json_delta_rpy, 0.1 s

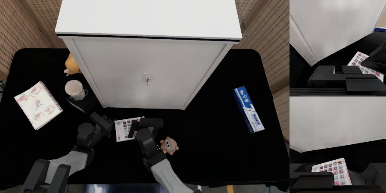R 426 26 23, 79 28 -54, 14 -95 -28, 74. L 447 152 10, 81 -48 -34, -52 -86 -2, 0. Camera 239 -1 906, 36 2 -93, 13 -99 3

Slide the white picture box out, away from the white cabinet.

{"right": {"position": {"x": -7.0, "y": 0.6, "z": -0.4}, "rotation": {"roll": -0.1, "pitch": 0.0, "yaw": -0.4}}, "left": {"position": {"x": -5.7, "y": 0.2, "z": -0.2}, "rotation": {"roll": 0.0, "pitch": 0.1, "yaw": -0.5}}}
